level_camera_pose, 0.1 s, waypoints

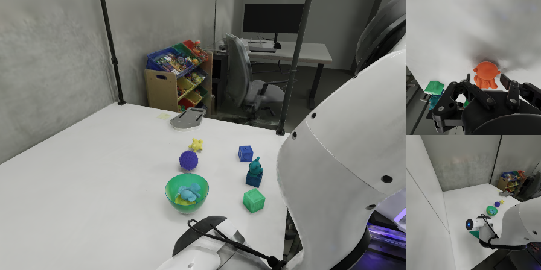R -24 615 325, 7 80 59, -98 16 -10, 77. Camera 641, 0 53 85, 100 0 0
R494654331507580559402516490077

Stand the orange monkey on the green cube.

R494654331509582557402517490077
